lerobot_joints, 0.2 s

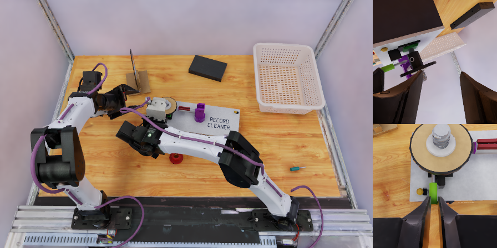R joints 68 132 112 -45 61 62, 316 120 128, 89 -13 -44, -16 -99 -2, 9. L joints 3 94 63 -27 34 -105, 401 206 158, 47 -53 -71, 88 27 39, 51. Camera -171 17 974, 50 1 -87, 1 -100 0
{"right_j1.pos": 68.1, "right_j2.pos": 131.7, "right_j3.pos": 112.1, "right_j4.pos": -44.7, "right_j5.pos": 61.0, "right_j6.pos": 62.4, "right_grip.pos": 11, "left_j1.pos": 3.4, "left_j2.pos": 94.3, "left_j3.pos": 63.2, "left_j4.pos": -26.8, "left_j5.pos": 33.9, "left_j6.pos": -104.9, "left_grip.pos": 60}

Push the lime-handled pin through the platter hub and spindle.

{"right_j1.pos": 67.5, "right_j2.pos": 131.7, "right_j3.pos": 112.3, "right_j4.pos": -46.4, "right_j5.pos": 62.4, "right_j6.pos": 62.0, "right_grip.pos": 0, "left_j1.pos": 3.4, "left_j2.pos": 94.3, "left_j3.pos": 63.2, "left_j4.pos": -26.8, "left_j5.pos": 33.9, "left_j6.pos": -104.9, "left_grip.pos": 61}
